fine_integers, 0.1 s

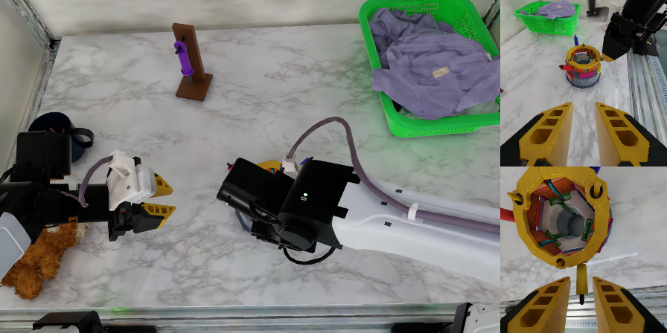R 180 -11 103, 23 11 -97, -25 -95 -17, 27. L 213 164 154, 21 -84 -50, -97 -25 1, 26. Camera -4 8 696, 45 4 -89, -1 -100 -5
18039,-1131,10347,-29541,4124,-3174,2686,21284,16428,15351,18106,-14043,10355,2640

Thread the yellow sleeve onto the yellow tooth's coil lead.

17910,-1235,10653,-29557,4131,-3129,2678,21304,16420,15377,18101,-14050,10360,2708
